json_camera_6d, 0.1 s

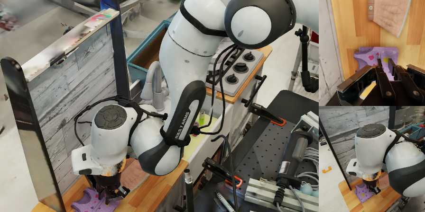R -149 252 1224, -13 67 73, 83 47 -28, 21. Camera 1050, 0 -74 -68
{"arm": {"position": [-0.149, 0.252, 1.224], "rotation": [0.535, -0.574, 0.620, 0.835, 0.472, -0.284], "gripper": 0.021}}

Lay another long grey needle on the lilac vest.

{"arm": {"position": [-0.082, 0.212, 1.235], "rotation": [0.618, -0.533, 0.578, 0.783, 0.481, -0.395], "gripper": 0.022}}
